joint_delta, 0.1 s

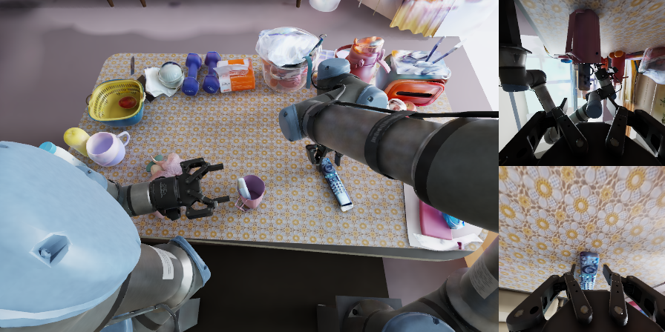R joints -65 -113 -109 -73 92 3, 447 -206 23, -39 -15 -91, 36 -93 -1, 58. L joints -44 -87 -146 -123 31 -4, 316 88 181, 26 -97 -3, 97 26 0, 80. Camera 78 5 757, 44 4 -90, 5 -100 -3

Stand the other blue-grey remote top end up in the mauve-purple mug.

R500496499504500500499 L500500500500500500499
